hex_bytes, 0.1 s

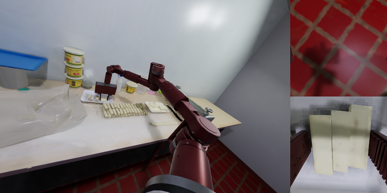R -207 534 781, -6 99 14, 93 0 36, 53. L -441 947 -298, -45 87 20, 43 1 90, 92. Base. Head -64 40. Camera 555, 16 44 88, 94 -33 0

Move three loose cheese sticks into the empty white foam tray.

8008008008008008005A780080080080080080001F800800800800800
